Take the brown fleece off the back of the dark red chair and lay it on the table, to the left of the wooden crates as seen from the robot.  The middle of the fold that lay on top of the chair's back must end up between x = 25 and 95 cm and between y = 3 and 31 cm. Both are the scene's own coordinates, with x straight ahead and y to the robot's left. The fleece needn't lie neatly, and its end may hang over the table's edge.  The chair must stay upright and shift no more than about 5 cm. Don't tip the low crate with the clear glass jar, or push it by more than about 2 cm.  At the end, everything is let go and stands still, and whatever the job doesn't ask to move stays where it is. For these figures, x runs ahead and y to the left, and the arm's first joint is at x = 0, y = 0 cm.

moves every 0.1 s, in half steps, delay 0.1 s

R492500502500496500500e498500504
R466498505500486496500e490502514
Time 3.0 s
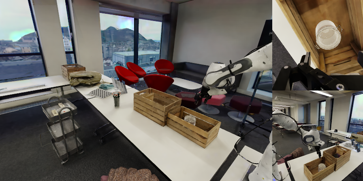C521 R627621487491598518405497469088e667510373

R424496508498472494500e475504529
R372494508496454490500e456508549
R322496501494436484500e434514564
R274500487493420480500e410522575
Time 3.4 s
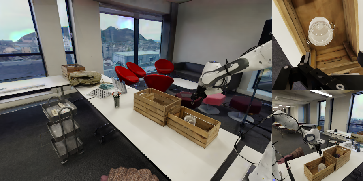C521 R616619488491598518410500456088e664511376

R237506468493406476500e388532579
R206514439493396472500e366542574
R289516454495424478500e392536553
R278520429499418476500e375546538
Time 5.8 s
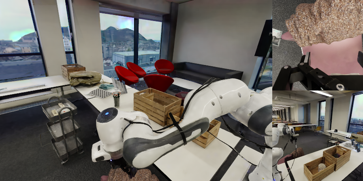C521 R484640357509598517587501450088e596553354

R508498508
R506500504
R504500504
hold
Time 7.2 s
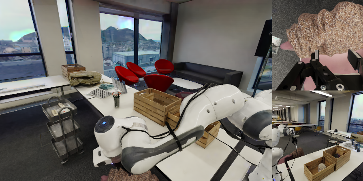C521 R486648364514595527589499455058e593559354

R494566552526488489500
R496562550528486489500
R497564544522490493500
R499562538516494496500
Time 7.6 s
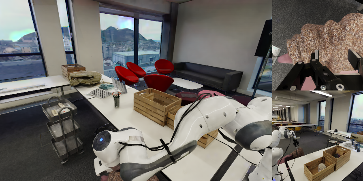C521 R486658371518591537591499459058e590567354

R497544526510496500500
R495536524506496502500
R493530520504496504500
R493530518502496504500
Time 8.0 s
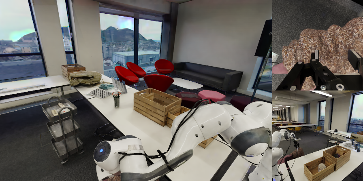C521 R488668377521588543592497461058e588573354

R495530518
R497528518
R498524516
R500520514
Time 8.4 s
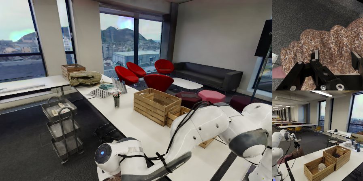C521 R488672379520588543592498461058e588575354

R500518512
R500518512
R502518512
R500514510502498504460
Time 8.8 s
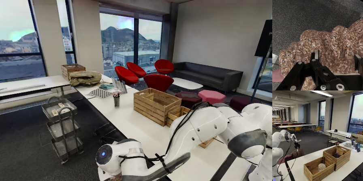C521 R488675380520588543592498461058e588576355

R500508508502498504460
R498504506502498506460
R498502504500498506460
R498500504500498504464
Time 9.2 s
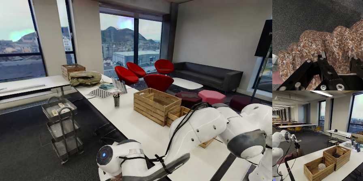C521 R488676381520588543592498462031e587576355

R500500504502500504473
R500500504502500504476
R500500504502500504476
R500500504502500504476
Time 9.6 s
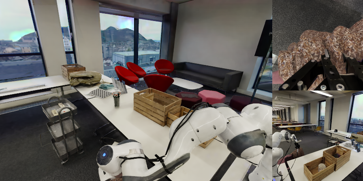C521 R488676381520588543592498462024e588576355

hold
hold
hold
hold
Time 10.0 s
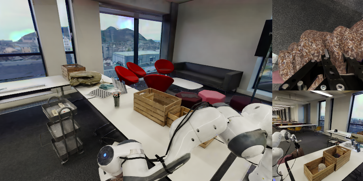C521 R488676381519588544593499462024e588575355

hold
hold
hold
hold
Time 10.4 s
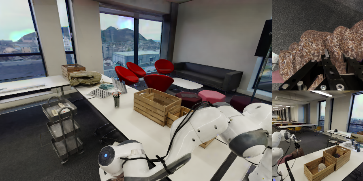C521 R488676381518588544593500463024e588574354

hold
R500472500496502502490
R500444500
R500402500492500504490
R502364494488500502490
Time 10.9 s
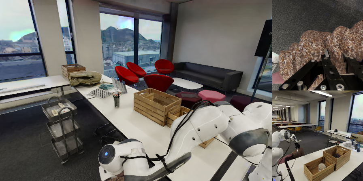C521 R487674382517588544592501462024e589572354

R508334488484500502490
R514318484482498499490
R523358481484498496490
R528362485482496493490
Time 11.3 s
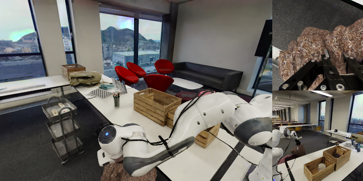C521 R485655384512590541592505461024e592562356

R530364491482496493490
R534366511480502495490
R537364527478510499490
R539380541476520501490
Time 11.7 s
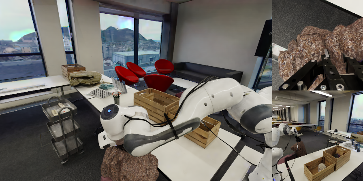C521 R486637386511593536591505458024e596552358

R541398545478528503490
R541418549478532503490
R541432549480534503490
R541444549482536503490
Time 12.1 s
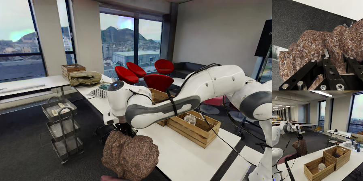C521 R490624397511596526583505444024e600545364

R540448551482536503490
R542450551482536505490
R544452551480536505490
R551458550480538507490
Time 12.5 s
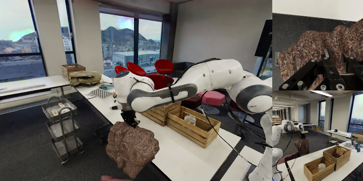C521 R494620410511598518570505429024e603542370

R553462548480538509490
R557470544480528513490
R557478540477516517490
R561486534477506521490
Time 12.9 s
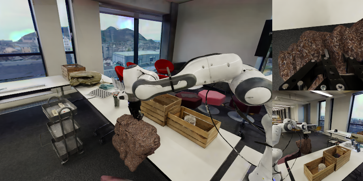C521 R502618422509599509554502416024e607537375

R565492530477498523490
R567498524477494525490
R569502520477490525490
R570504514479490525490
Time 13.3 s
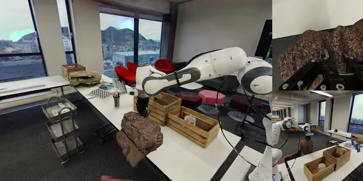C521 R511621432499600500549501413024e616529379

R568506514481488525490
R566510512481488525490
R562510512481488527490
R558512514483488527490
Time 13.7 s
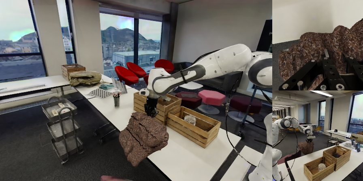C521 R522627439488599492548499412024e624524381

R556514516483488527490
R550516516485488526490
R546516515485488524490
R540520513487488522490
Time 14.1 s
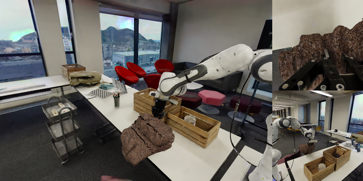C521 R534635445478596485548497412024e629521384

R536520513489486520490
R532524513489486518490
R528526515489486518490
R523530517491488518490
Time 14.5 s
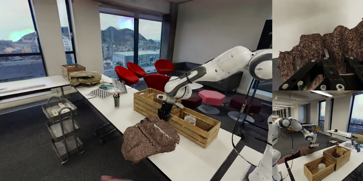C521 R545643450472594480548495412024e631521387

R519536521492488516490
R517542523492488516490
R513544524492488516490
R495526518494486516490
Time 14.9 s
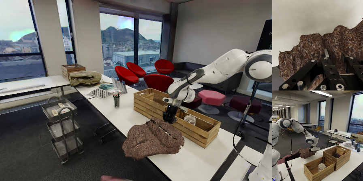C521 R555651454469592476548493412024e631523391

R489520518494486516490
R484514514494488516490
R482512513494488516490
R482510511494488514490
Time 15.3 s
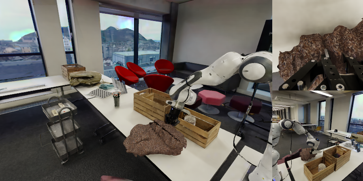C521 R560657457466590474548493413024e630525394

R484512514494488512490
R484512514496490510490
R482512513496490510490
R480510511496488510490
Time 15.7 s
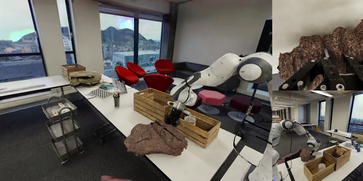C521 R562660458464589473548493413024e630526396

R480508511494488510490
R480508511494488510490
R480508513494488510490
R478506513496488510490
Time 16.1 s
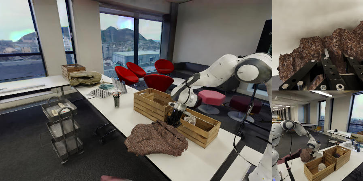C521 R564662459463589472548493413024e629527398

R474502511496488508490
R472498509496488508490
R470496509496488508490
R468496509496488508490
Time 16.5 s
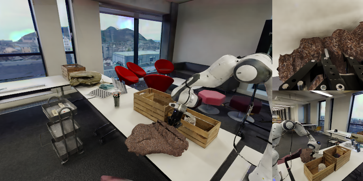C521 R565664459462588472548493413024e629527399

R468494509496488508490
R468494507496490508490
R468492503498492506490
R468490499500494504490
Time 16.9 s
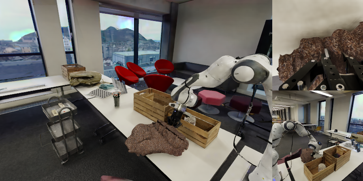C521 R565664460462587469551492414024e629529400

R474488497
R486488498
R498490500
R504490500
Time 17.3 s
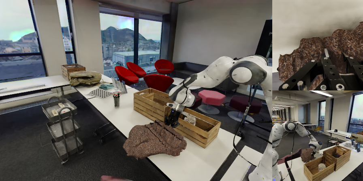C521 R561664460461587468554493416024e627530401

R506492500
R506492500
R506492500
R506492500
R506492500
R506492498
R504494496
R502496492
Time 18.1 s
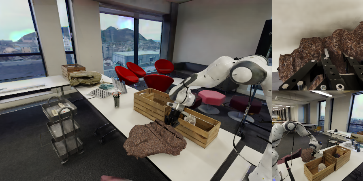C521 R561663461461587469553493416024e628530401

R502498492
R502500492
R502502494
R502504496
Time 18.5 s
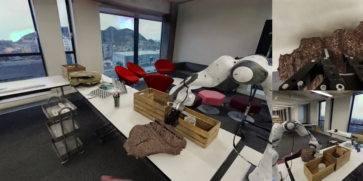C521 R561663461461586469553493415024e628529401

R502504498
hold
hold
R500502500500500500532
R500502500500500500532
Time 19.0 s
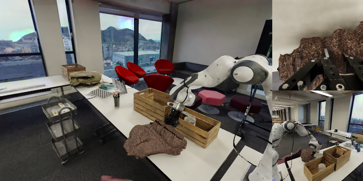C521 R561663460461586468553493415024e628529401

R500502500500500500532
R500502500500500500523
R502504500500500500514
R502508500500500500505
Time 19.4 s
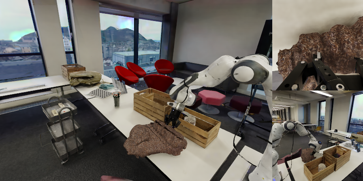C521 R561662460461586469553493415053e628529400

R502508500
R500506500
R500506502
R500506502
R500506502
R500506502
R500504502
R506488508
R514472514
R525442525
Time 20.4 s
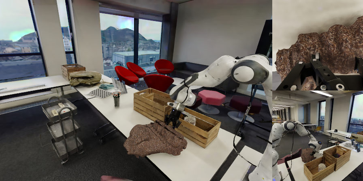C521 R562662460461586468552493415056e629528400

R535414531
R535380529498498500532
R533358525498500500532
R524350515498500500529
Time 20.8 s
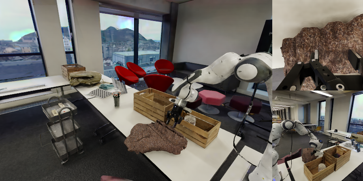C521 R566654464461587469553494416063e633525398

R516354508498502500520
R508374502498502500510
R506396500
R506434500
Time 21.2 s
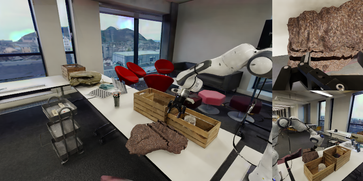C521 R567634466460586469553495416088e641519393

R506462502
R506482504
R506490504
R504492504
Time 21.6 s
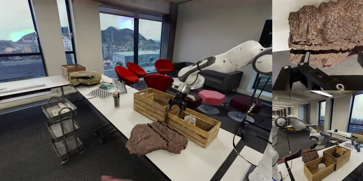C521 R567629465459586469553495416088e644518391

R504492504
R502490506
R500490506
R500492504
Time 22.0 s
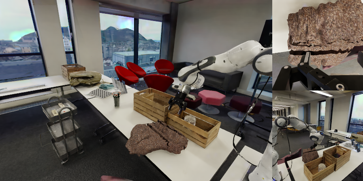C521 R568629465460586468553493415088e644518391

hold
hold
hold
hold
